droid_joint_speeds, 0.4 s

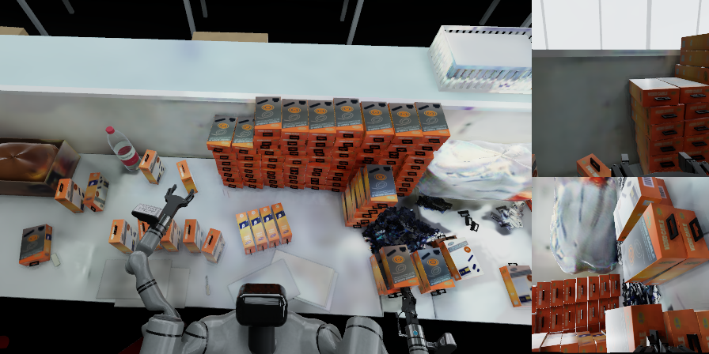R joints -30 98 -83 -34 -17 -68 133, 186 -539 121, 93 -13 -33, -33 4 -94, 6. L joints -12 -119 48 86 110 56 -122, 518 324 289, 93 -25 -26, -26 -96 0, 66. Camera -21 -10 1352, 49 1 -87, 2 -100 0

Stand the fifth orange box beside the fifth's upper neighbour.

[-0.12, 0.02, 0.12, -0.11, 0.13, -0.29, -0.01, 1.00, 0.00, 0.00, 0.00, 0.00, 0.00, 0.00, 0.00, 0.00]
